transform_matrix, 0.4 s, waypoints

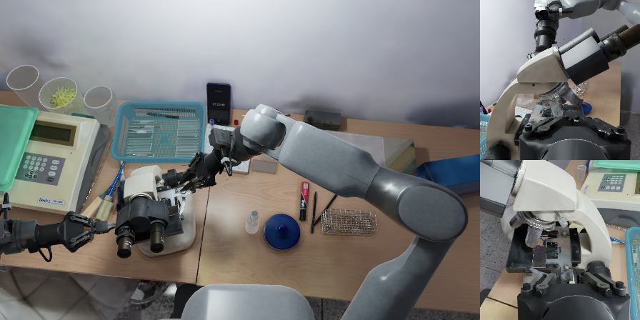R 416 131 210, -17 66 -73, 97 25 0, 21. L 296 268 245, 25 -93 -25, -97 -26 0, 0. Camera 65 -24 1069, 45 0 -89, 2 -100 1
right matrix: -0.188 0.967 -0.171 0.416 0.711 0.254 0.656 0.131 0.678 0.002 -0.735 0.210; gripper: 0.021
left matrix: 0.064 -0.966 0.252 0.296 -0.243 -0.260 -0.935 0.268 0.968 -0.002 -0.251 0.245; gripper: 0.000

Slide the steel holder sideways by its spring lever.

right matrix: -0.189 0.968 -0.168 0.416 0.715 0.253 0.652 0.130 0.673 0.003 -0.740 0.209
left matrix: 0.063 -0.965 0.255 0.292 -0.244 -0.263 -0.933 0.283 0.968 -0.003 -0.252 0.244
